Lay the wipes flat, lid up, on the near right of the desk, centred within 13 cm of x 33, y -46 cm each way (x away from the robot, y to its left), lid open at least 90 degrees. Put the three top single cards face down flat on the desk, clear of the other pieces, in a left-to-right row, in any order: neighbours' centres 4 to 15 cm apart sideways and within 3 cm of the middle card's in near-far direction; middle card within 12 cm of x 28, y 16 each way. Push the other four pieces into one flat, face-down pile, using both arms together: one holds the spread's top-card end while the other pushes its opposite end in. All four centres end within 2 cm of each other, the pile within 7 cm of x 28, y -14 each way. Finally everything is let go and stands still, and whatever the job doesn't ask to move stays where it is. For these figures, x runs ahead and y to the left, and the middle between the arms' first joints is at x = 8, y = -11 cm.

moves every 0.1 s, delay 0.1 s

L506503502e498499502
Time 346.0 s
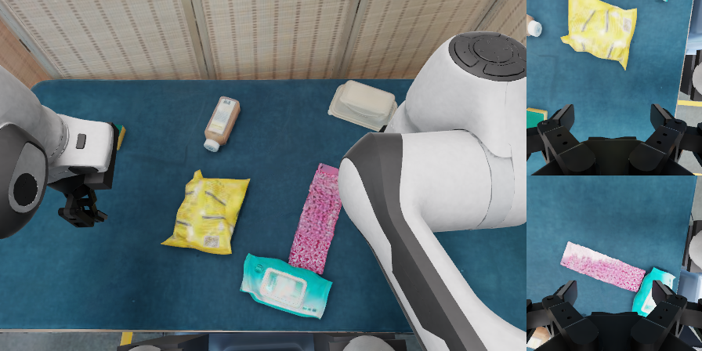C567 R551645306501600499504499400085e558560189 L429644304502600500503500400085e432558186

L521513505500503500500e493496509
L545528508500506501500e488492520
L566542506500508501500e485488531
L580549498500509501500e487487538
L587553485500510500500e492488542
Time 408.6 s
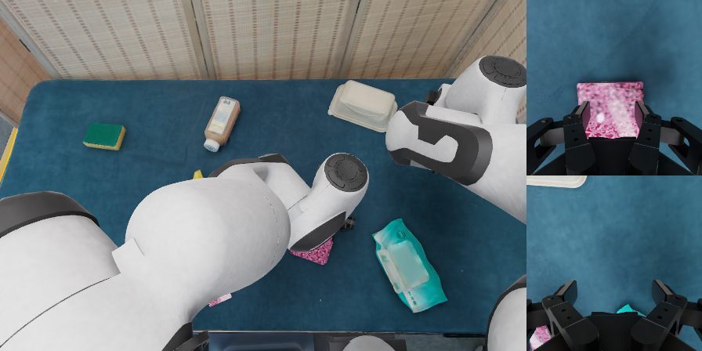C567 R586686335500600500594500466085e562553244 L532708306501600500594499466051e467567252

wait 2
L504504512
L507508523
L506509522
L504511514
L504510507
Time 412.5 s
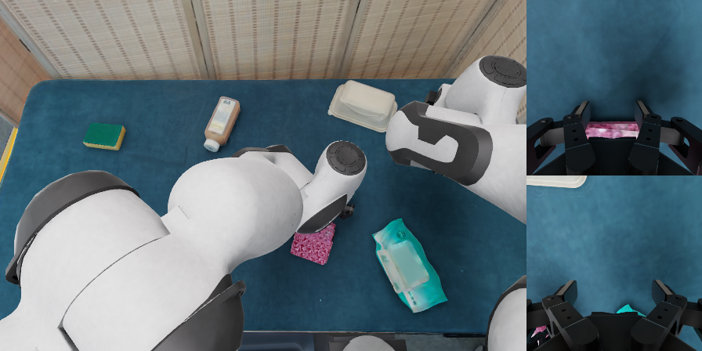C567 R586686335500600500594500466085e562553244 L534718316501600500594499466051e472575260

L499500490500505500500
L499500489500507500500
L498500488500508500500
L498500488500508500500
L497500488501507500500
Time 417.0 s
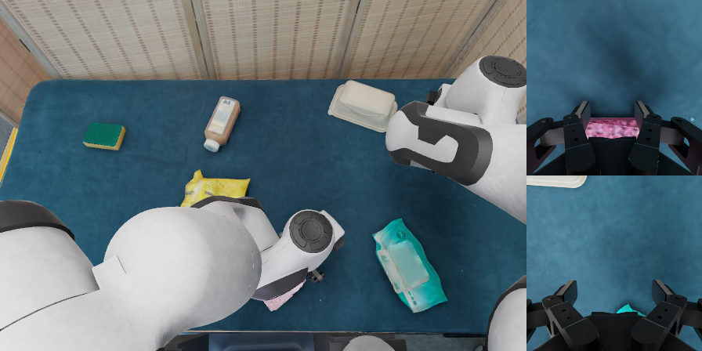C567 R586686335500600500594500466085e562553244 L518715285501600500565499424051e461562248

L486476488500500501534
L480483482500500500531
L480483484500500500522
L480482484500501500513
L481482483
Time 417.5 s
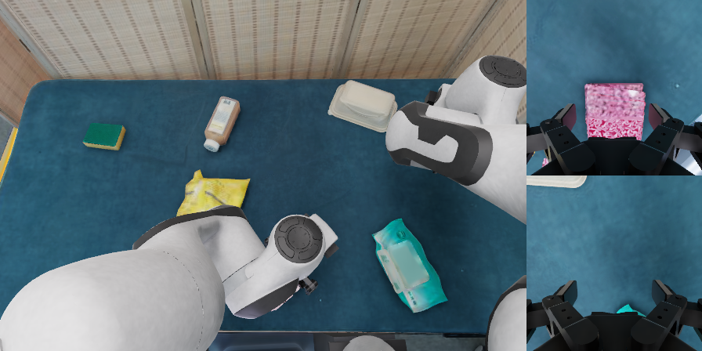C567 R586686335500600500594500466085e562553244 L511704278501600500565500424083e450555235

L481482483
L481482483
L489489490
L497497497
L502502501
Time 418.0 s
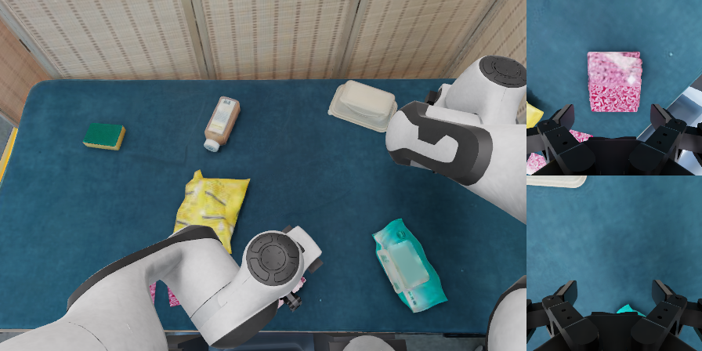C567 R586686335500600500594500466085e562553244 L503696271501600500564500423085e439552221

hold
hold
hold
hold
hold
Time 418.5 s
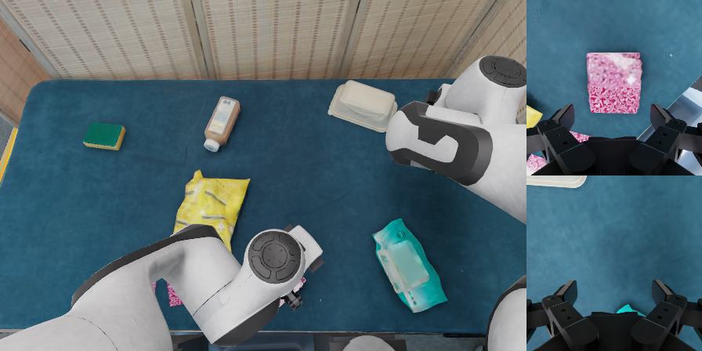C567 R586686335500600500594500466085e562553244 L503697272501600500564499423085e440552222

hold
hold
hold
hold
hold
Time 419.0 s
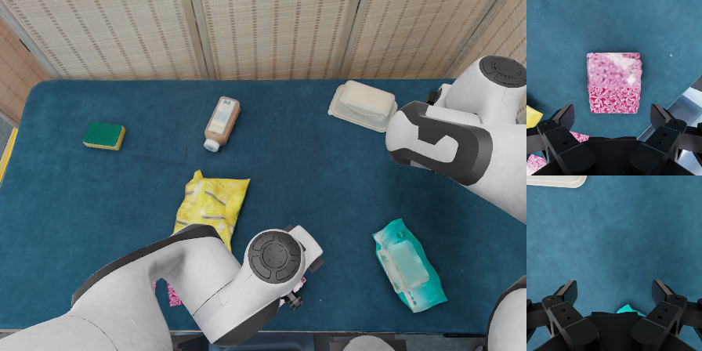C567 R586686335500600500594500466085e562553244 L503697272501600500564499423085e440552222

hold
hold
hold
hold
hold
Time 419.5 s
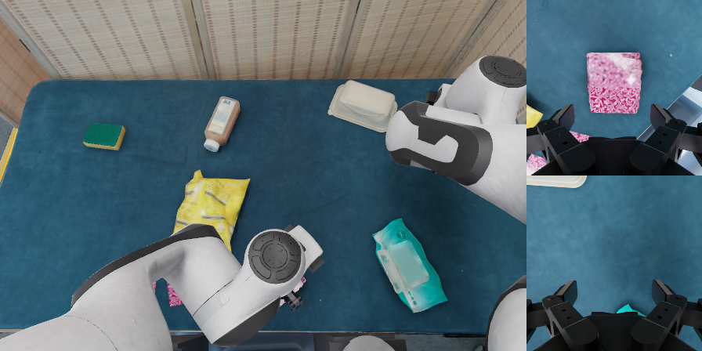C567 R586686335500600500594500466085e562553244 L503697272501600500564499423085e440552222

done
